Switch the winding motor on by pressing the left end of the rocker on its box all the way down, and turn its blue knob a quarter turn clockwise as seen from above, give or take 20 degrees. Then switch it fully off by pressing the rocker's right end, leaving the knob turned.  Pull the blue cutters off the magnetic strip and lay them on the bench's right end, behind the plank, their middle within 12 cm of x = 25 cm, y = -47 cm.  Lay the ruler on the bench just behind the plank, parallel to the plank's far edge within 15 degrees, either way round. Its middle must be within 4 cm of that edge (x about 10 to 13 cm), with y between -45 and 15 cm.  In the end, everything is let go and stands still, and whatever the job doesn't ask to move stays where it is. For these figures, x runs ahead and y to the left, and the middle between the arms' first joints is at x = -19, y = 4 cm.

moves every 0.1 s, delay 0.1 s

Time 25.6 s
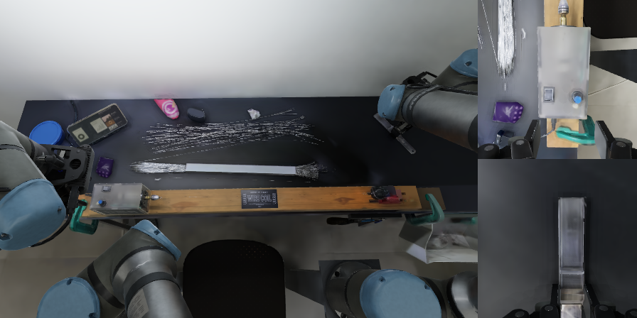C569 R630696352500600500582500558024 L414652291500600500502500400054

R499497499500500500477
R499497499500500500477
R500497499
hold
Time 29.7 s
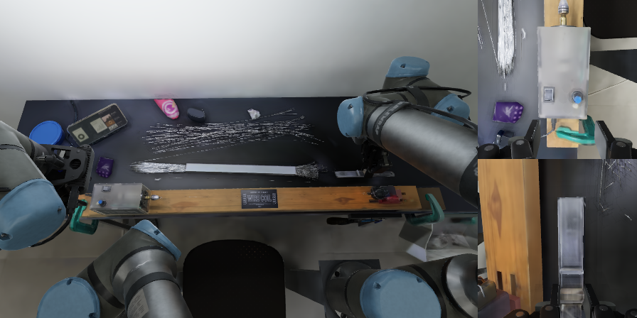C569 R596688314501589455498545589024 L414652291500600500502500400054

R499505498
R500505498
R500505498
R500504498
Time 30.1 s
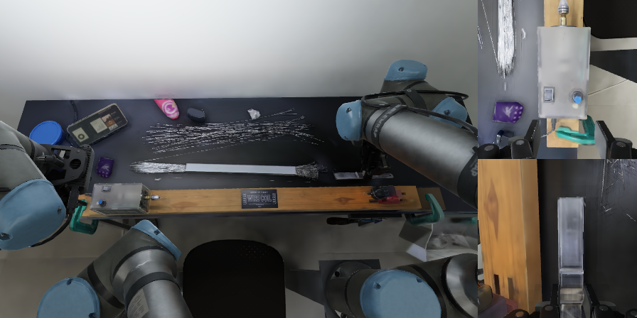C569 R596689314501589455498545589024 L414652291500600500502500400054

R500504498
R500503498
R500503499
R500503499
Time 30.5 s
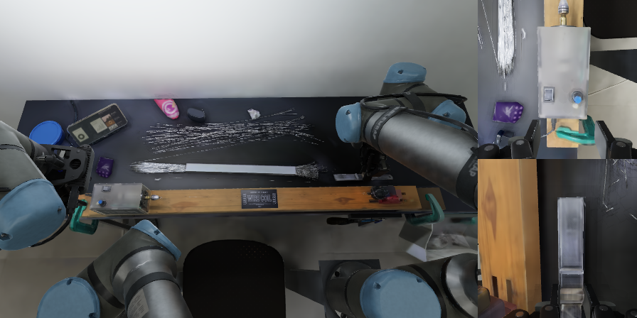C569 R596690313501589455498545589024 L414652291500600500502500400054

R500504499
R500504499
R500504499
R500503499
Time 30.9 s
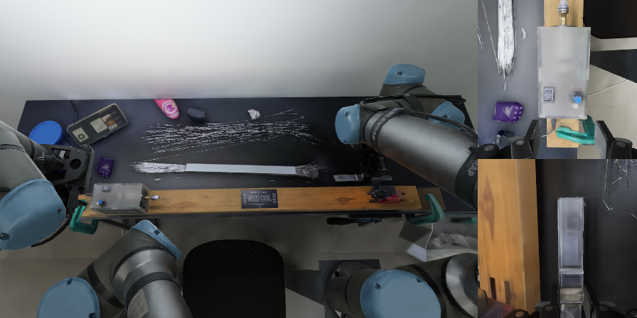C569 R596691313501589455498545589024 L414652291500600500502500400054

R499503498
R499503498
R499504498
R500502500
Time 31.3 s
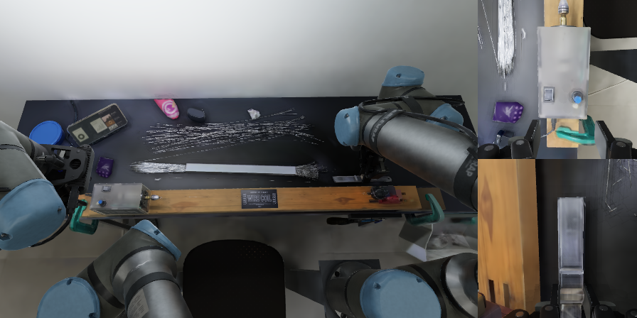C569 R596692312501589455498545589024 L414652291500600500502500400054

hold
hold
hold
hold
R500501500500500500514
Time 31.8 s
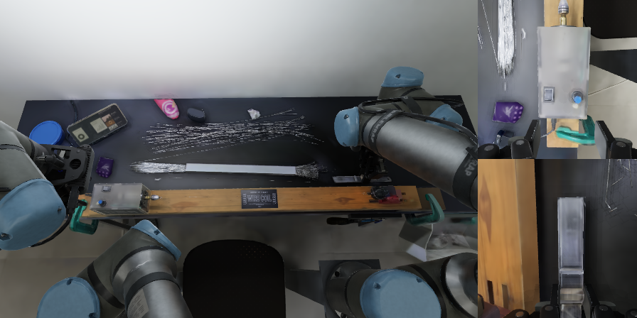C569 R596693312501589455498545589024 L414652291500600500502500400054

R500500500500500500511
R500500500500500500511
hold
hold
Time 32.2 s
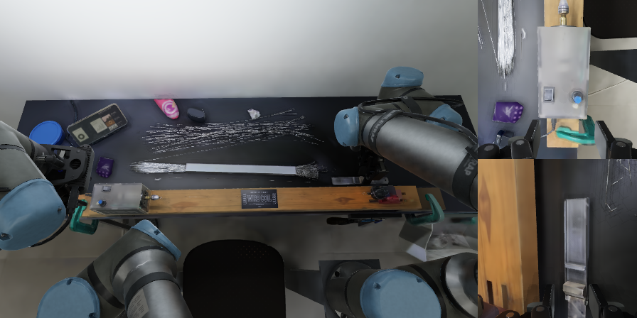C569 R596693312501589455498545589035 L414652291500600500502500400054

hold
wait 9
R497480515503509503500
R493429544510529509500
R496375565516546515500
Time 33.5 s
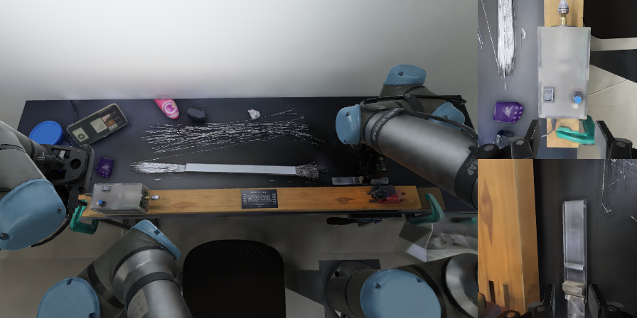C569 R595688315496590457503544590035 L414652291500600500502500400054

R499403545512534511500
R504428525508523508500
R502474507503508503500
R502478507503506502500
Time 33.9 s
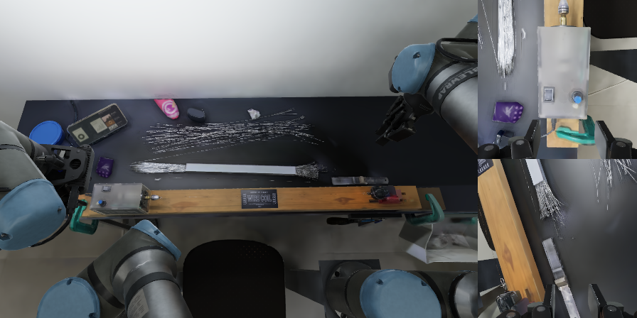C569 R594656330471593476533533588035 L414652291500600500502500400054

hold
hold
hold
hold
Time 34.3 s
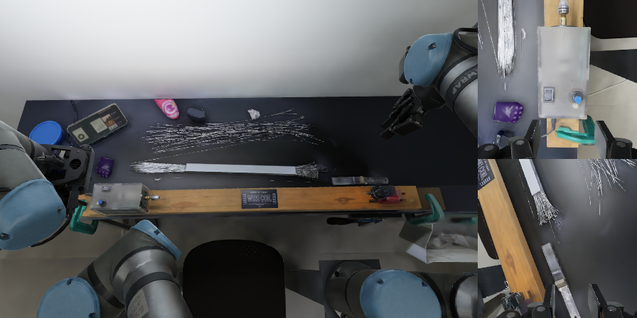C569 R594653331469593478535533588035 L414652291500600500502500400054

R500501497499501501500
R501503488495504503500
R501505475491509507500
R500507462486514511500
R497506451482519515500
R493502446478524519500
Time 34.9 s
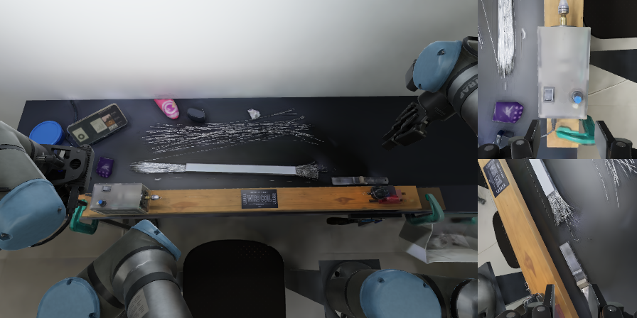C569 R594655321458586472542546578035 L414652291500600500502500400054

R489496443475530522500
R486489447473535525500
R484482454472539527500
R485477466471544530500
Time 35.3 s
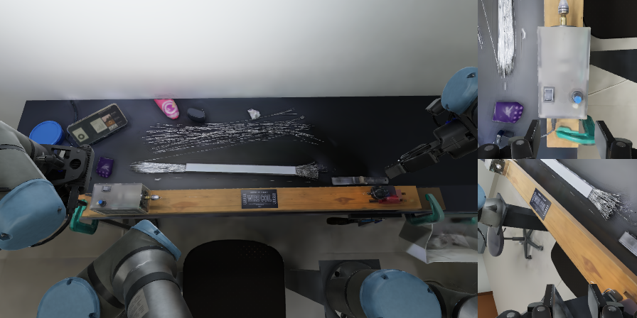C569 R590653301425560471547578541035 L414652291500600500502500400054

R489473479470548531500
R499473491469552532500
R511476502469554532500
R525483509469556533500
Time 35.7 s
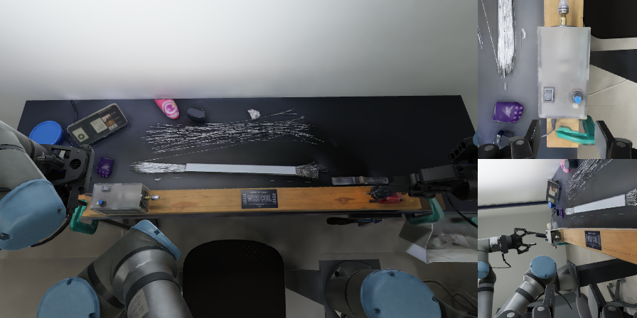C569 R587643294403520511519597484035 L414652291500600500502500400054

R538493510470556533500
R549505506470556533500
R556518498470554533500
R557530488470552533500
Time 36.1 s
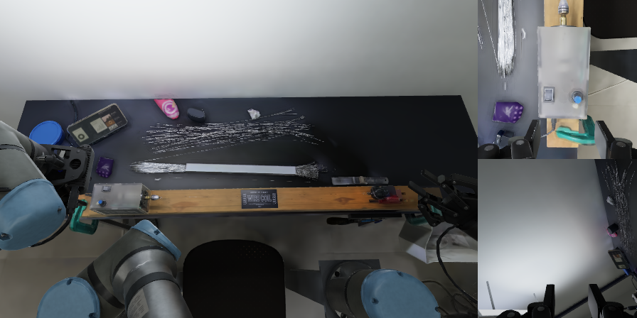C569 R601641297429500571457579457035 L414652291500600500502500400054

R554539476471549532500
R545545466472545531500
R535548459474541529500
R522548455477535527500
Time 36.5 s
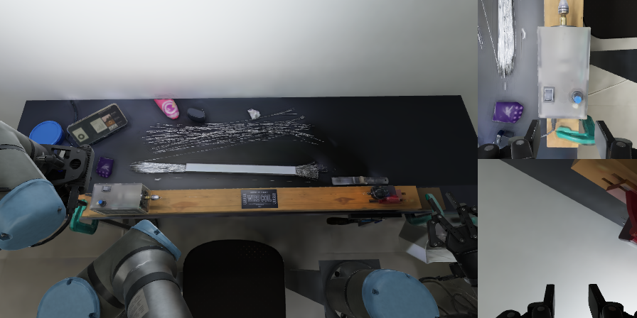C569 R619655288481514597411539477035 L414652291500600500502500400054

R512545455480531525500
R503539459483525522500
R497532466487520518500
R495523474490514513500
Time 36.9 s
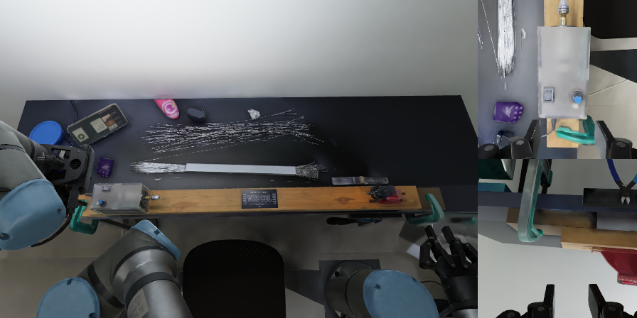C569 R624671273509536593401507507035 L414652291500600500502500400054

R496514484494509508500
R498506493497504504500
R499501498
hold
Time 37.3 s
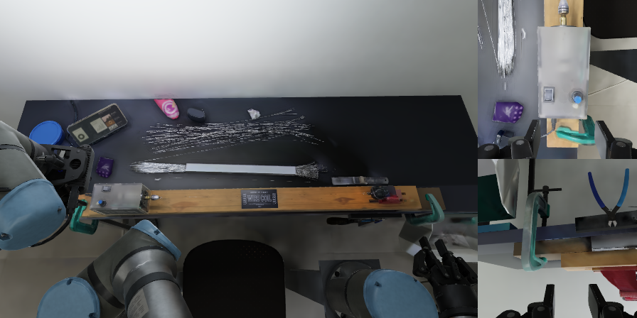C569 R623676268515544588401499517035 L414652291500600500502500400054

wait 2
R500503501499498500500
R501512505497493497500
R501526511493486494500
R500539516490479491500
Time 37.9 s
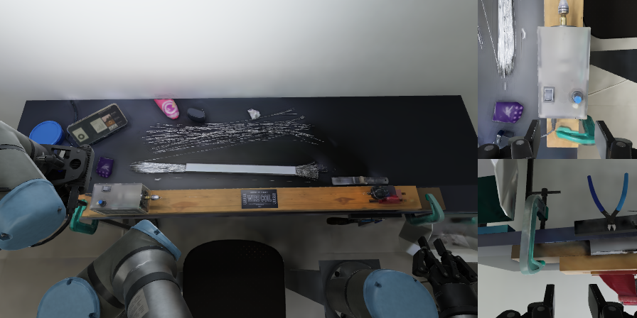C569 R623678268511546588401501512035 L414652291500600500502500400054

R496549519489473490500
R492555520489470489500
R487556518490469489500
R484553515491471489500
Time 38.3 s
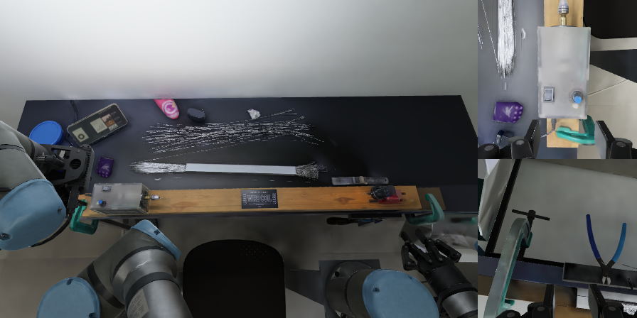C569 R621695275490557581403513479035 L414652291500600500502500400054

R485544510494476491500
R489529506496484495500
R496513503498493498500
R499503501
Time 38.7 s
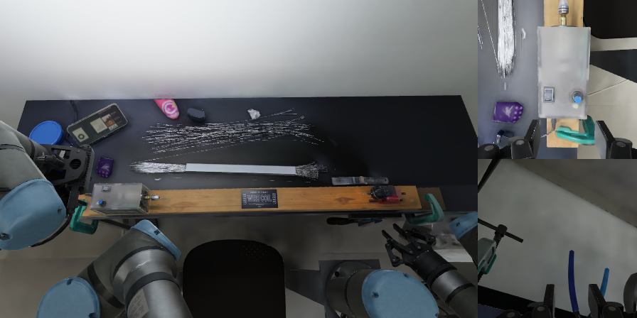C569 R616709279475565572414520452035 L414652291500600500502500400054

hold
hold
hold
R499503503500500500490
R498506506500500500490
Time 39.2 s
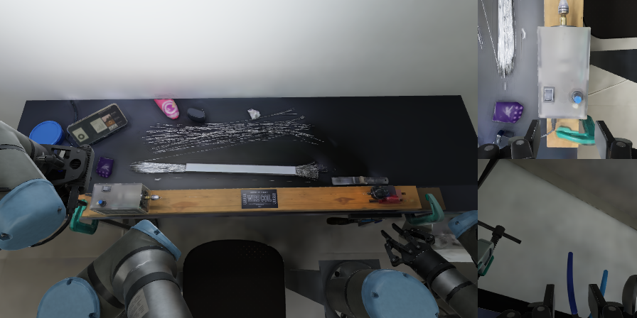C569 R616710279474565571414519452034 L414652291500600500502500400054

R496508508500500500490
R496507507
R496506506
R497506505
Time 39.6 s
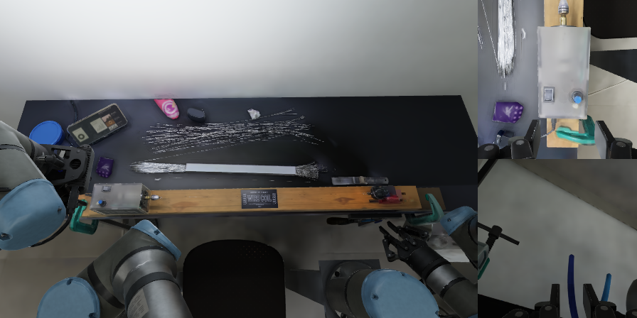C569 R615712281475565572415520452025 L414652291500600500502500400054

R498506505
R498505504
R498504504
R498503503
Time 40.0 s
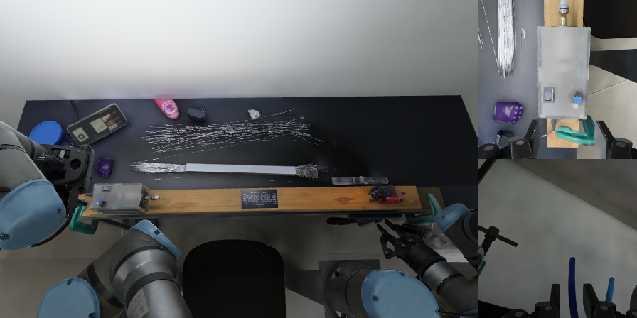C569 R614714283475565572415520452025 L414652291500600500502500400054

R498503503
R498503502
R498504502
R499503502
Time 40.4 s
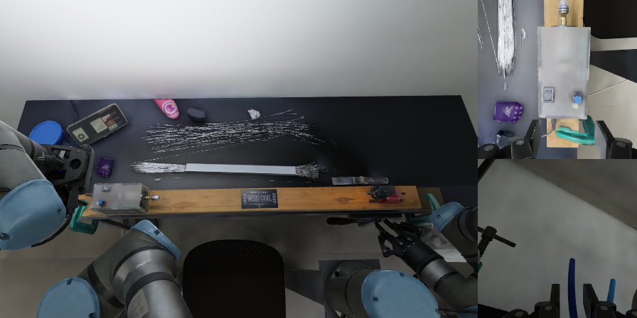C569 R614715284475565572415520452025 L414652291500600500502500400054

R499503502
R499502502
R499502502
R499502502
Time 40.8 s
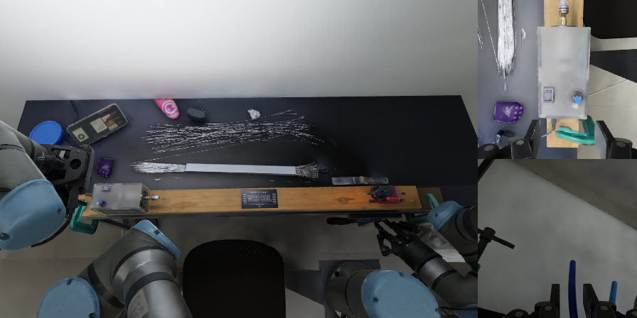C569 R613716285475565572415520452025 L414652291500600500502500400054

R499502502
R498503502
R498503502
R498503501
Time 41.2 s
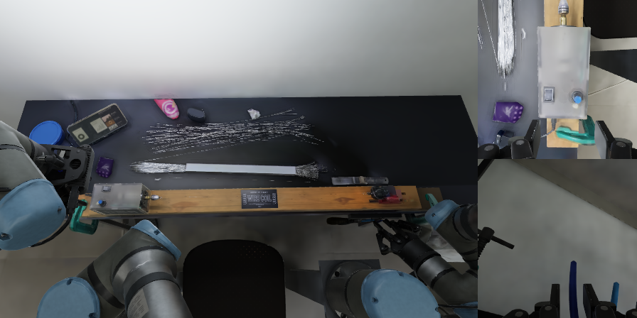C569 R613716286475565572415520452025 L414652291500600500502500400054

R499502501
R499502501
R499502502
hold
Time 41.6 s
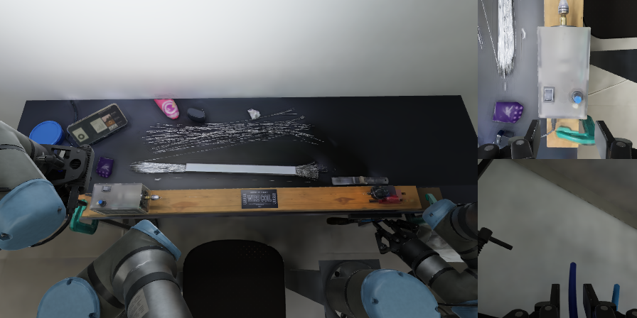C569 R613717287475565572415520452025 L414652291500600500502500400054

hold
hold
hold
R500500499500500500476
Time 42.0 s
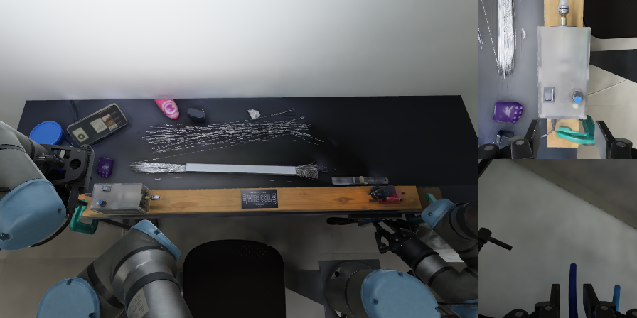C569 R613717287475565572415520452025 L414652291500600500502500400054

R500500500500500500476
R500500500500500500476
R500500500500500500492
R500500500500500500492
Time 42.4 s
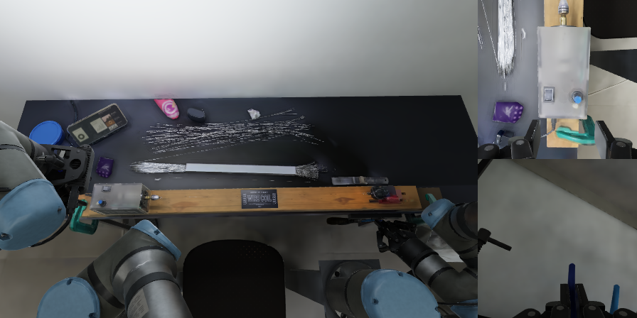C569 R613717287475565571415519452009 L414652291500600500502500400054

R500500500500500500492
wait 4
R501496495
R503493491
R505490487
R505490488
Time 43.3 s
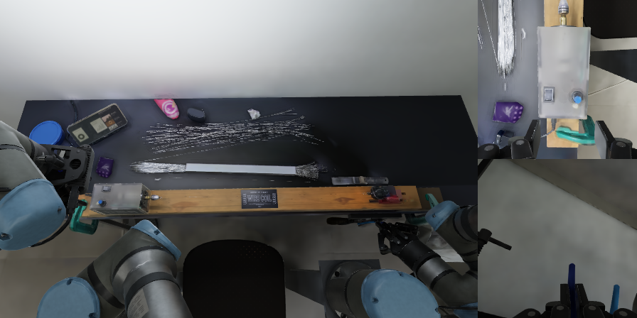C569 R613716284474565571414519452009 L414652291500600500502500400054

R504490489
R504491489
R505490488
R505490487
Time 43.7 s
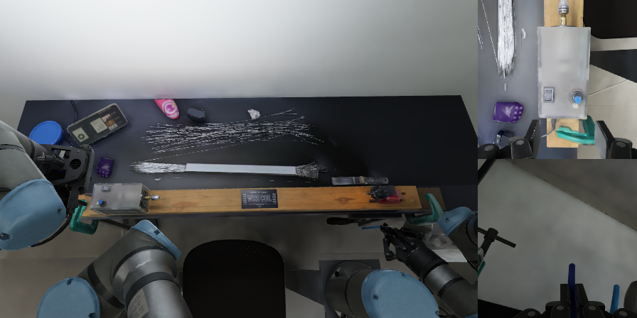C569 R614713280474565571414519452009 L414652291500600500502500400054

R504490488
R503494493
R502497498
hold
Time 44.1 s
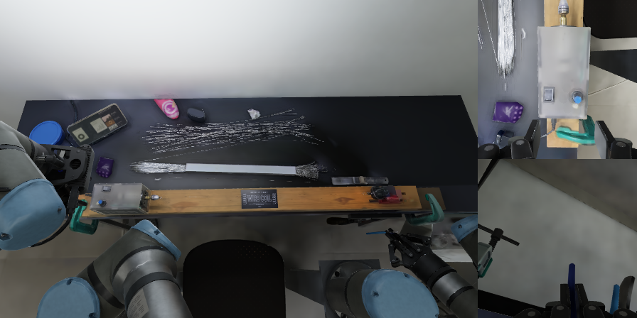C569 R616710277474565571414519452009 L414652291500600500502500400054

hold
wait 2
R501500500500499499492
R502499500497495496492
R503498500493491492492
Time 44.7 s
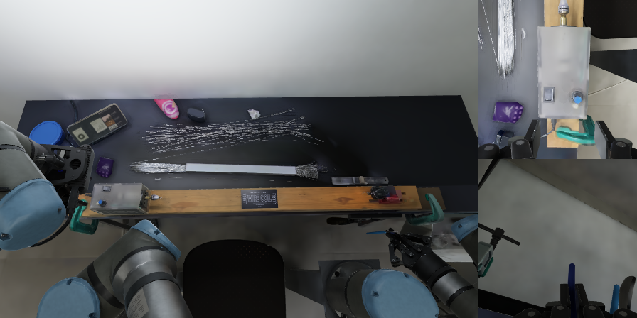C569 R616710277474566571415520451009 L414652291500600500502500400054

R504495499489486488492
R506492498487482484492
R508488496485478481492
R510482494484475478492
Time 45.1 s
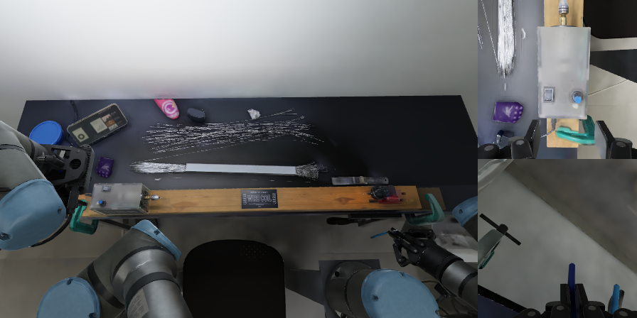C569 R618708276474578557429524434009 L414652291500600500502500400054

R513476492483473475492
R515468491484471473492
R518462490484470472492
R520457489486470472492
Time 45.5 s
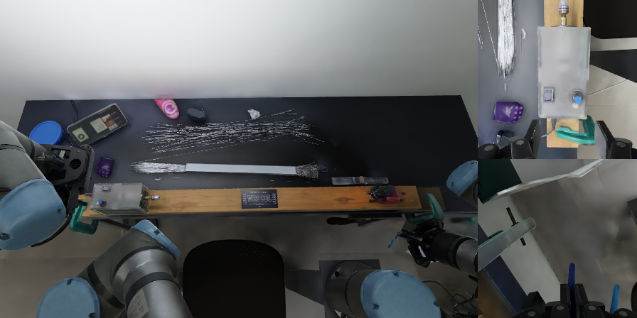C569 R622699273487594531465525410009 L414652291500600500502500400054

R522453489487471472492
R523452490489472473492
R523451491490474475492
R522455492492478478492
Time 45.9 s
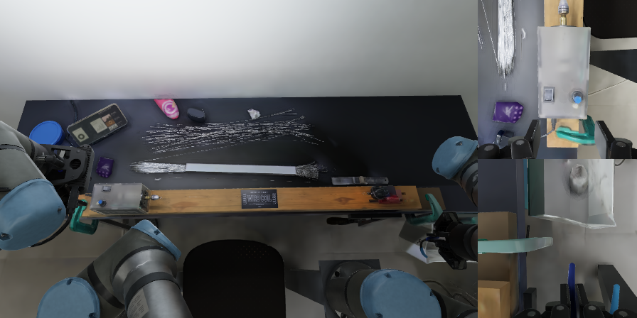C569 R630682269512598516507515401009 L414652291500600500502500400054

R519461494494482482492
R515471496496487486492
R509481498498491491492
R504491499499496496492
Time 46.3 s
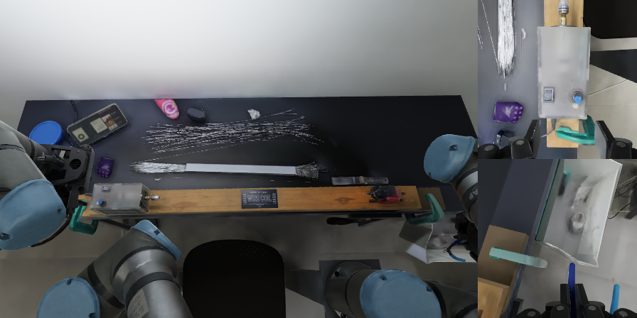C569 R636669267530594513530504405009 L414652291500600500502500400054

R501498499
hold
hold
hold
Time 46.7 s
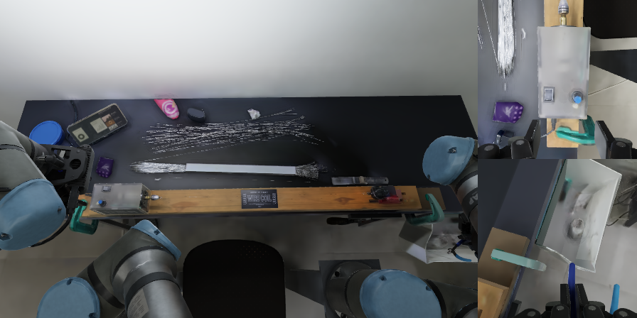C569 R637667267532594514533503405009 L414652291500600500502500400054

R502501506499499499492
R508501525499495496492
R515503552499489491492
R517506579498483486492
R513511599498479482492
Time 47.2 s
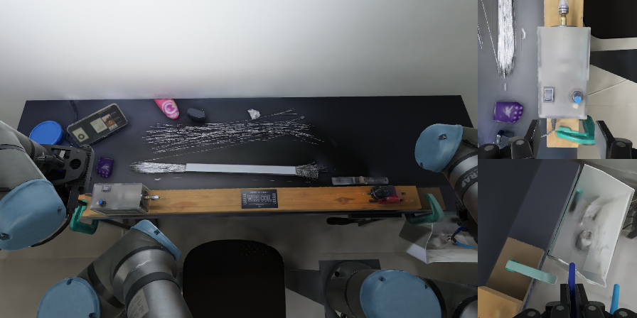C569 R640668279537591516540499408009 L414652291500600500502500400054

R503516613498477480492
R491521619499476479492
R478526616499477479492
R468529606500478480492
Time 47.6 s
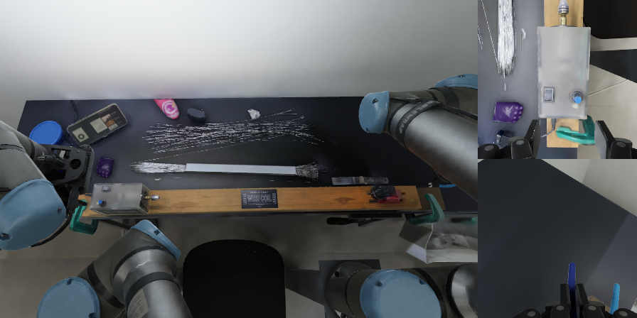C569 R640674319553580527563485423009 L414652291500600500502500400054

R464529588501482482492
R467525565501486486492
R477517540501491491492
R489507517500496497492
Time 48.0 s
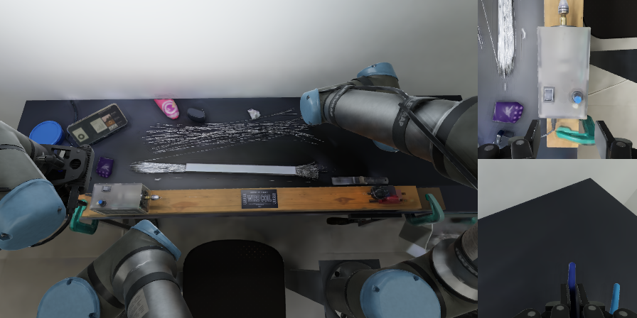C569 R628684349561568540573471438009 L414652291500600500502500400054

R497502504
hold
hold
hold
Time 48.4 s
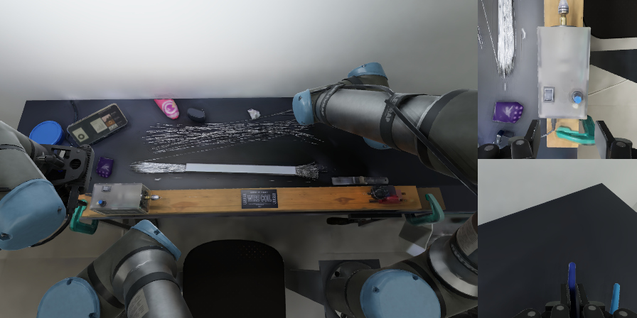C569 R627685352561567542574470440009 L414652291500600500502500400054

R500503500
R500506500
R500508500
R500507499
R500506499
R500505499
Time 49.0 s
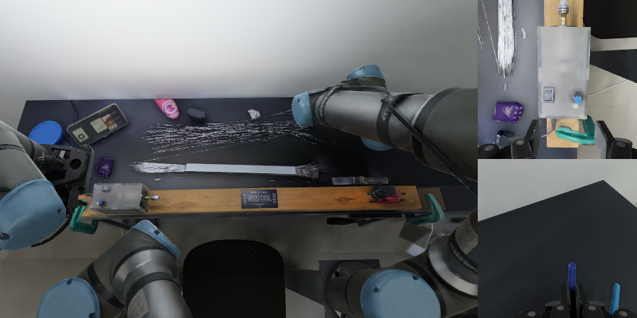C569 R627687352561567542574470440009 L414652291500600500502500400054

R500505500
R500505500
R500505500
R500504500
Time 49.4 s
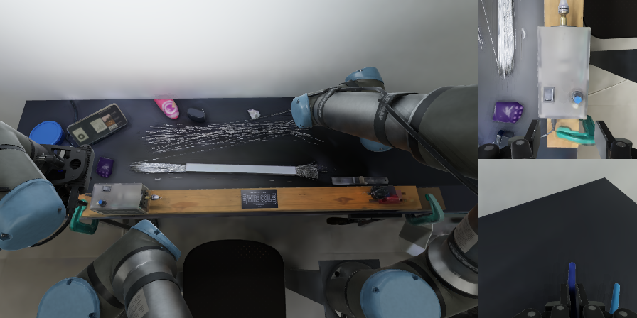C569 R627689352561567542574470439009 L414652291500600500502500400054

R500503499
R500503499
R500503499
R500504500
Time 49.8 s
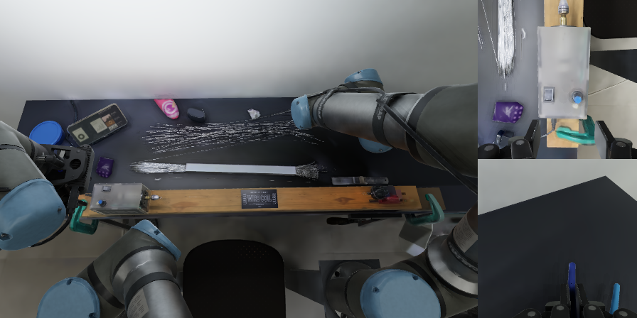C569 R627690352561567542574470439009 L414652291500600500502500400054

R500503500
R500503500
R500503500
R500503499
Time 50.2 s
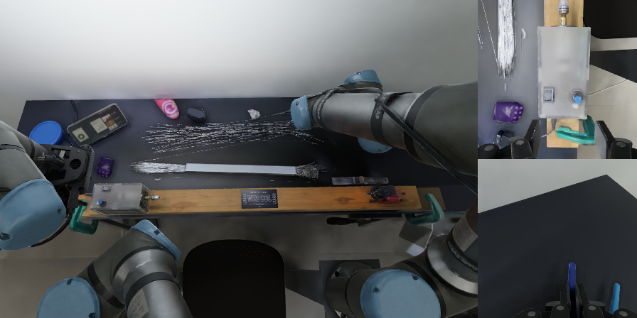C569 R627691352561567542574470439009 L414652291500600500502500400054

R500503499
R500503499
R500503500
R500502500
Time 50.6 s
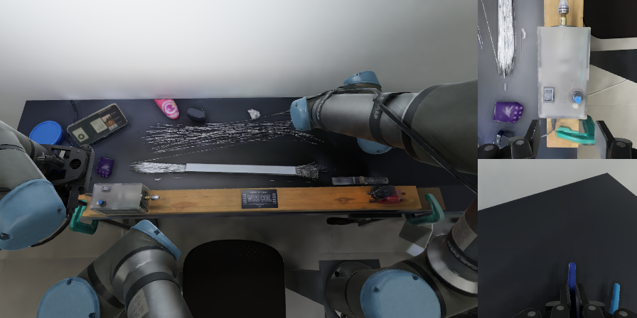C569 R627692352561567542574470439009 L414652291500600500502500400054

hold
hold
hold
R500500500500500500514
R500500500500500500512
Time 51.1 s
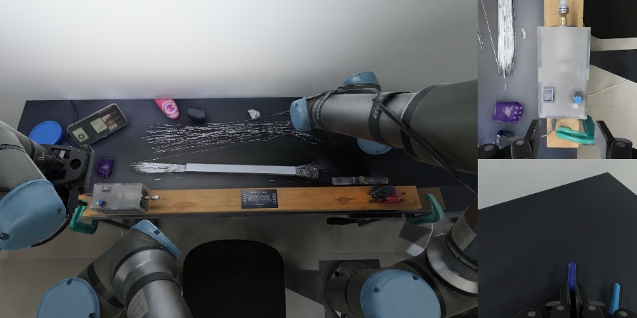C569 R627692352561567542574470439009 L414652291500600500502500400054

R500500500500500500512
hold
hold
hold
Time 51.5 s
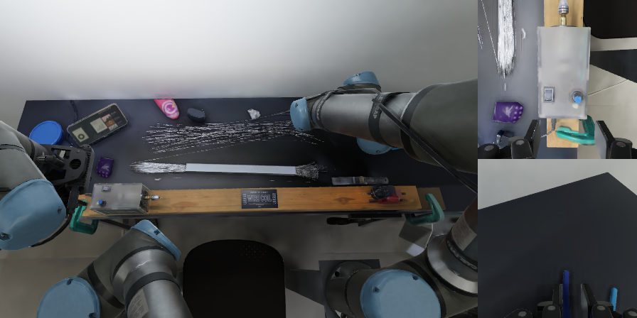C569 R627692352561567542574470439020 L414652291500600500502500400054

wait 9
R497496498
R488485494
R477470489
R468456484
R466448480
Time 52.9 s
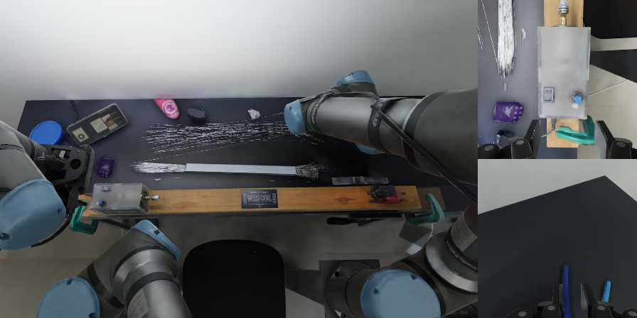C569 R622686349561567541574470440020 L414652291500600500502500400054

R467446478
R472449479
R479458482
R487471488
